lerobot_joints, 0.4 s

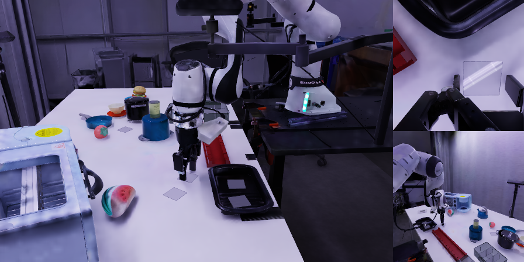R joints 18 49 22 -103 -34 146 91, 487 402 16, 1 -2 -100, 49 87 -1, 61. Camera 500 1313 534, -4 -92 -38, -100 5 0
{"j1.pos": 18.0, "j2.pos": 48.9, "j3.pos": 21.9, "j4.pos": -102.9, "j5.pos": -33.9, "j6.pos": 145.6, "j7.pos": 91.3, "grip.pos": 70}

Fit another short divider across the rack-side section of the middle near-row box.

{"j1.pos": 17.8, "j2.pos": 49.7, "j3.pos": 21.8, "j4.pos": -103.1, "j5.pos": -34.6, "j6.pos": 146.9, "j7.pos": 90.7, "grip.pos": 70}
